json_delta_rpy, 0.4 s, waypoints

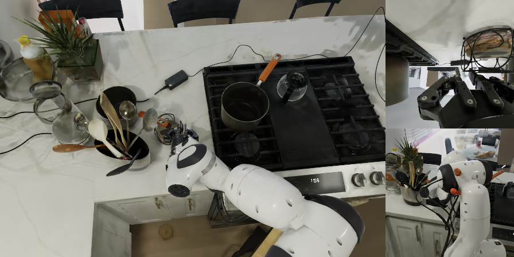R 672 -162 86, 61 -64 -46, 72 70 -1, 27. Camera 298 162 1031, 32 -33 -89, -72 -69 0

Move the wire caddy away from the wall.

{"arm": {"position": {"x": 5.5, "y": -7.1, "z": -5.1}, "rotation": {"roll": 0.8, "pitch": -0.1, "yaw": -0.4}, "grip": 0.00}}
